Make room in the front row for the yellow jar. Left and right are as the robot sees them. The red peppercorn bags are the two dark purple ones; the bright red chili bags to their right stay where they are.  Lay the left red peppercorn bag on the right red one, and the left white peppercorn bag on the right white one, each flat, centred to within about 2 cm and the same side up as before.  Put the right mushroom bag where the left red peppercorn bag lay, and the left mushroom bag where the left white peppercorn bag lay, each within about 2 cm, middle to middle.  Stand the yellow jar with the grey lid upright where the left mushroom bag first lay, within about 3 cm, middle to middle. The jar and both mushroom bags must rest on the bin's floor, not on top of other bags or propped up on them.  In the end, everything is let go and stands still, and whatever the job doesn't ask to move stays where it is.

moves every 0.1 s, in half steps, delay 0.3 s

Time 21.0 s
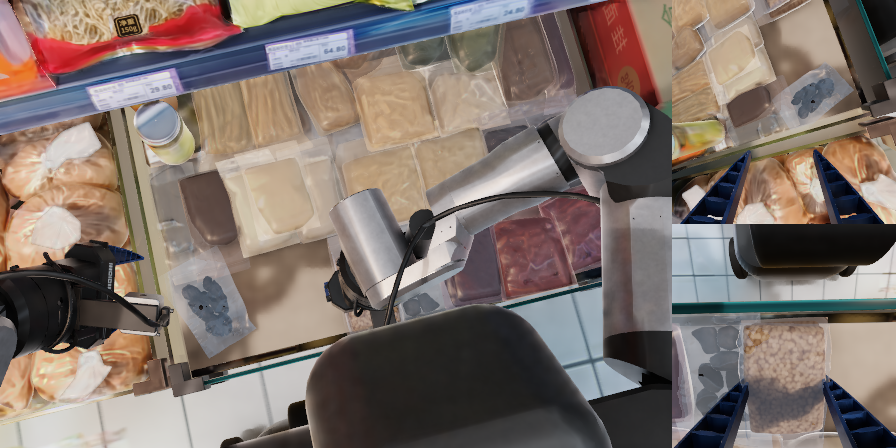C580 R514767275502600491403500475064e568667300 L439733274537591521484528405060e397672198

L531508490492564529500
L526506491495552523500
L513504495496536518500
L509504496498526512500
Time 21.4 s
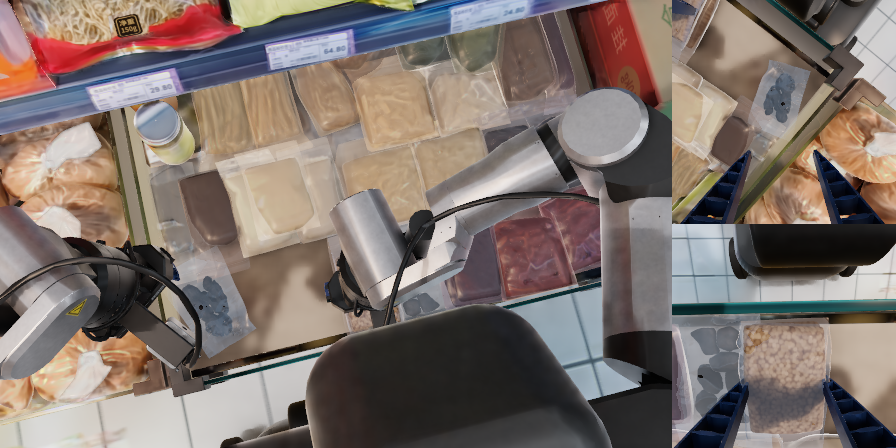C580 R514767275502600491403500475064e568667300 L446736270517599498433510427060e396668219

L504502499499512506500
hold
hold
hold
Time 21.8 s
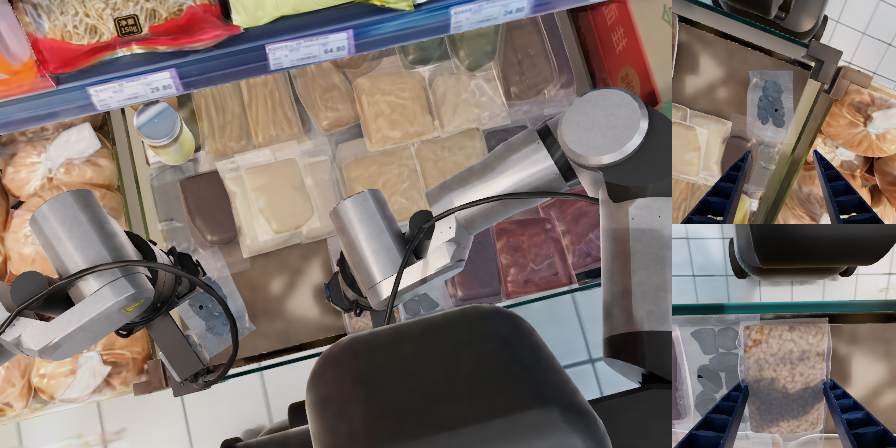C580 R514767275502600491403500475064e568667300 L448737269505600493417500444060e398662231

hold
R500500500502500500514
R500500500502500500514
R500500498500500500510
hold
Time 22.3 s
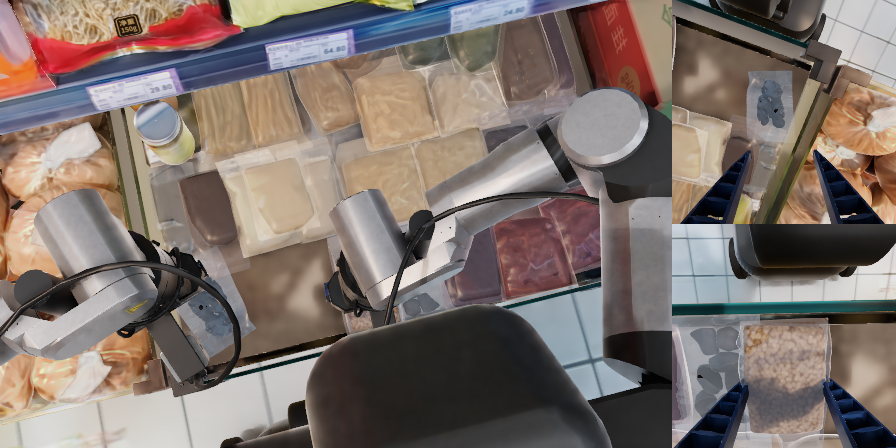C580 R514767275502600491403500475065e568667300 L449737269505600493416500445060e398662231

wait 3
R502480500
R502460500
R507436514502498500500
R515422524504496501500 Le497466505
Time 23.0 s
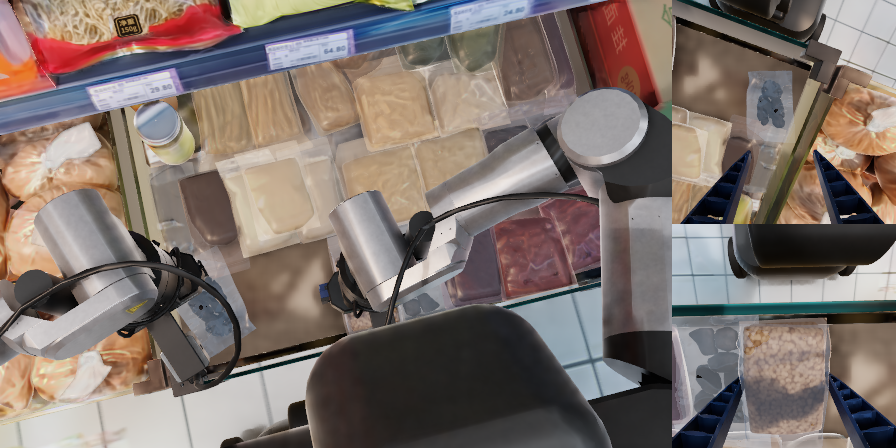C580 R514766275502600491403500475076e568667301 L449737269505600493416500445060e398662231

R546436561509494504500 L513514499e503472515
R573456589515490505500 L516528499
R590466599515492505500 L538558496
R586468594515492505500 L544582495
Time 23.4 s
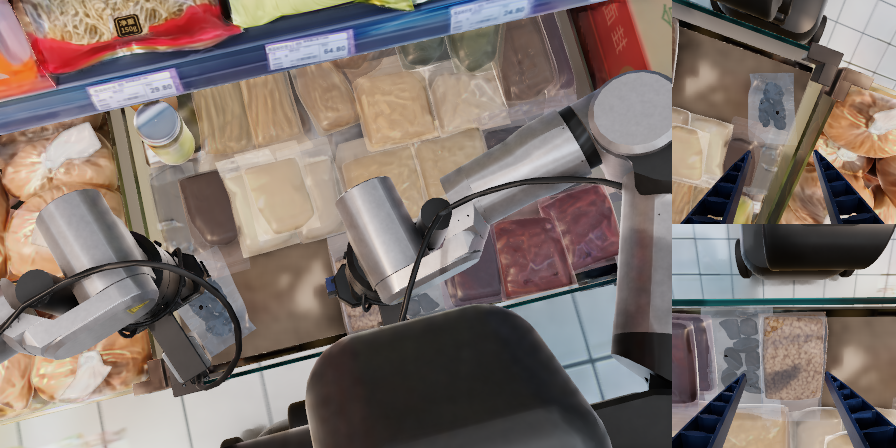C580 R517754278502600493404500473076e574658301 L449737269505600493416500445060e398660233

R575474579514494503500 L531586490e519528526
R562478564510494502500 L512580492e513512517
R541484546505496503500 L498558498
R528488532505500503500e535498479 L499540496
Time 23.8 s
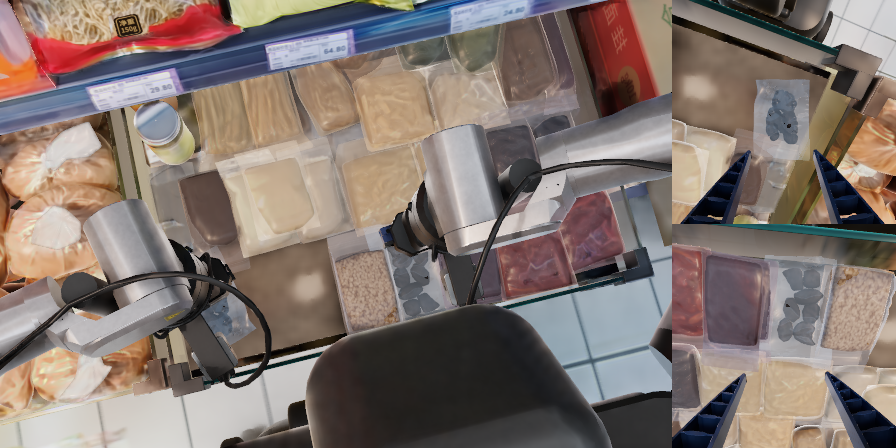C580 R534747297498600504406500465076e594648297 L456750269504600493416500445060e402667237

R513494515e519504490 L499520496
R505500503 L498508498e501490506
Le499486506
hold
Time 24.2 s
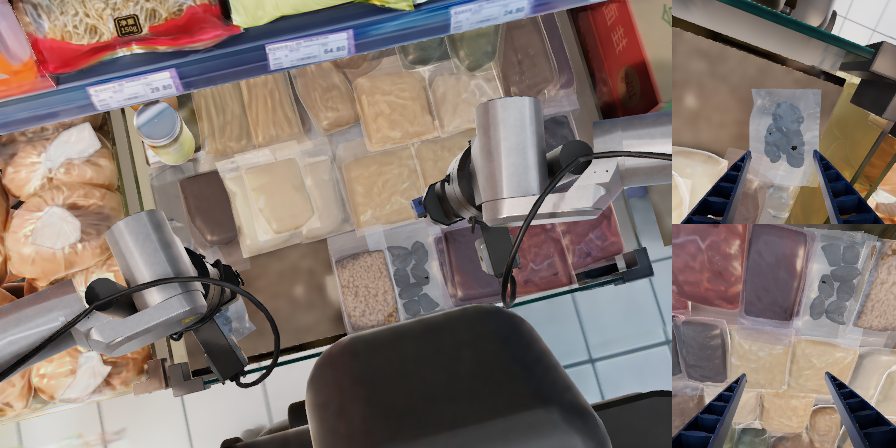C580 R542744306496600508407500462076e603645292 L456760269504600493416500445060e403670239

hold
hold
hold
hold
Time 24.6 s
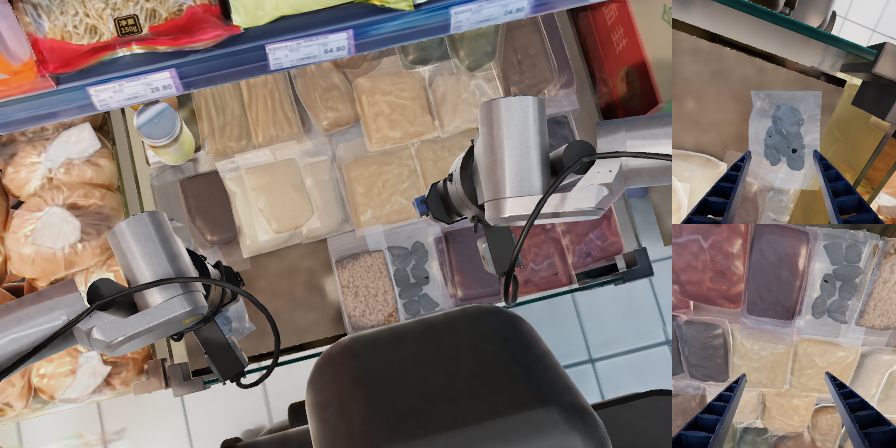C580 R542744306496600508407500462076e604645292 L457761269504600493416500445060e404669240

hold
hold
L498512500500502500500
L498526500
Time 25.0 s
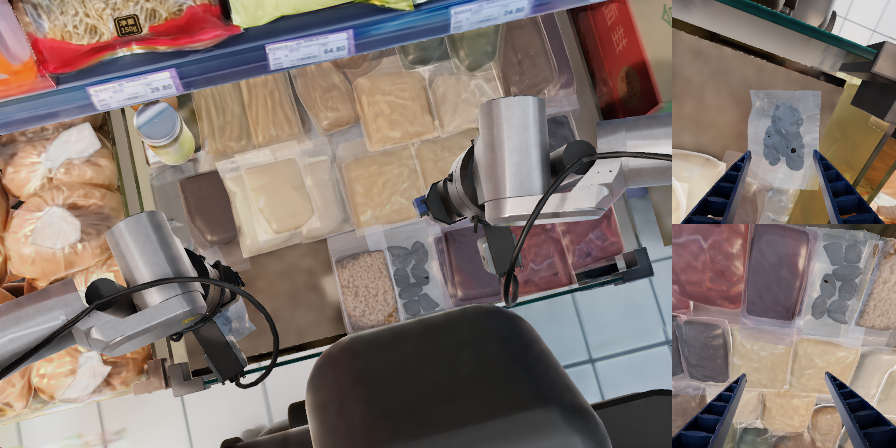C580 R542744306496600508407500462076e604645292 L456761269505600493416500445060e403669240

L498536498
L500538498
L501534496e507508508
L499530496e507506508
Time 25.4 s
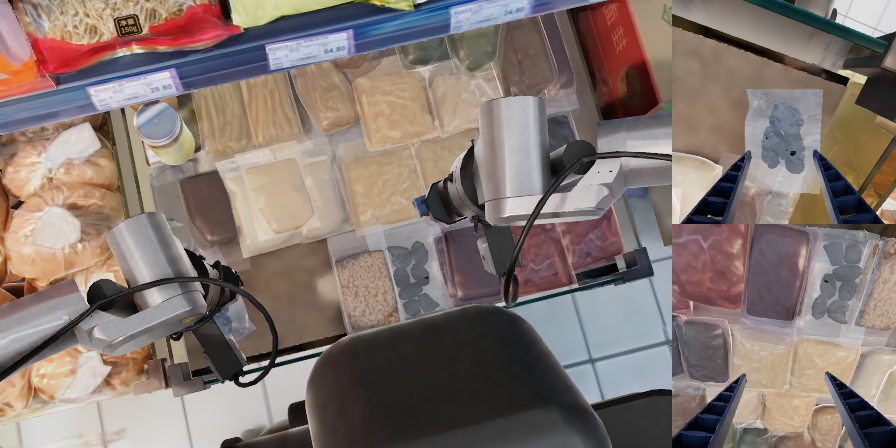C580 R542744306496600508407500462076e604645292 L456764269504600493416500446060e404670240

L496526497
L495524497
L493516494
L493508494
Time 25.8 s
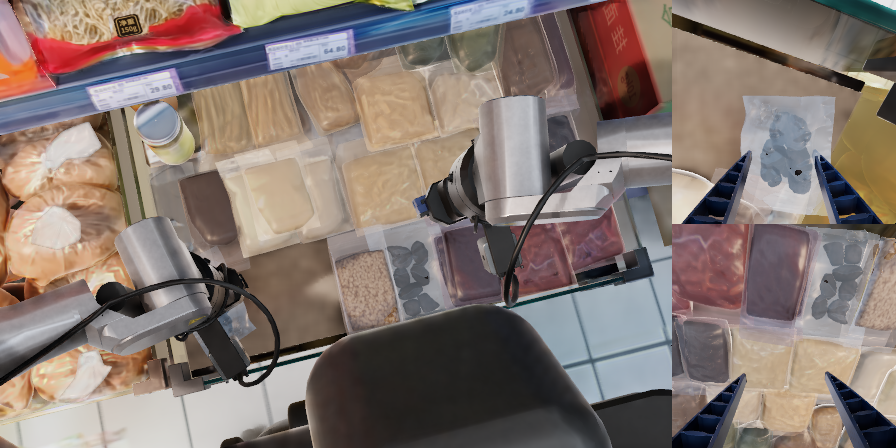C580 R542744306496600508407500462076e604645292 L457770269505600493416501446059e405672241

L493504494
L491504494
L491504494
L493504494
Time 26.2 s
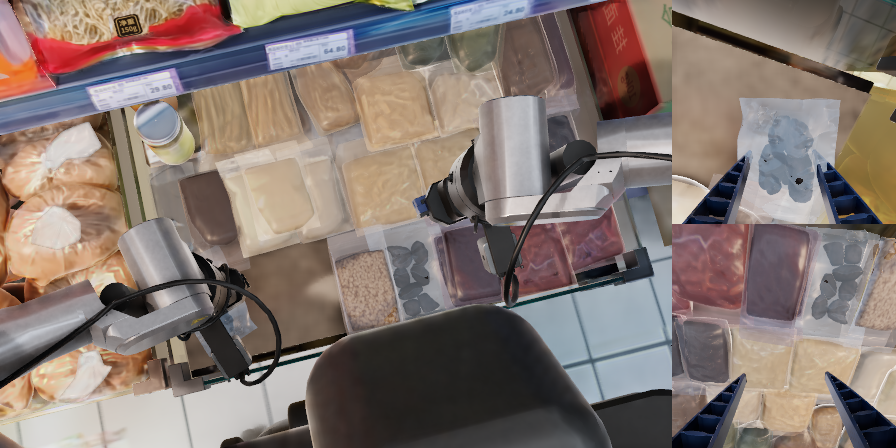C580 R542744306496600508407500462076e604645292 L457772269506600493416501446058e406673241

L493504496
L493504496
L493504496
L493504494
L493504494
L493504496
L493502496
L493502494498502502460
L493502494498502502460
L500500500500500500470
L500500498500500500475
L500500498500500500475
L500500500500502500475
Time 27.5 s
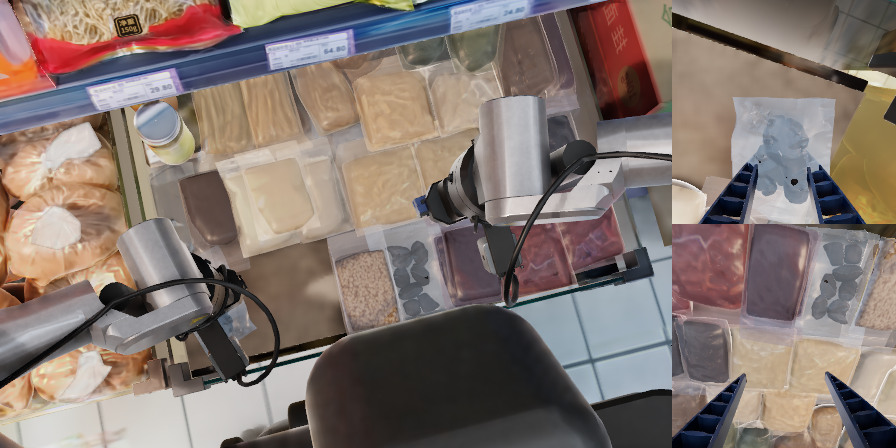C580 R542744306496600508407500462076e604645292 L456773269504600493416500446041e406673241

L509484498
L517468495
L541462500502504498490
L558464506503510496490
